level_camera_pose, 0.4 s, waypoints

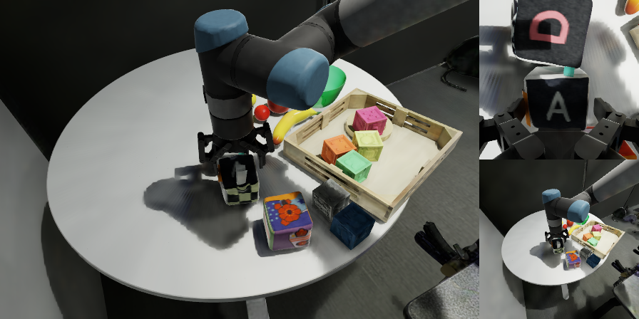R -39 464 429, 1 100 0, 99 -1 12, 85. Camera 547, -6 72 70, 100 8 0
R490616357501600500599499512085

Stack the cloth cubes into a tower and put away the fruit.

R490623357500600500599500512085
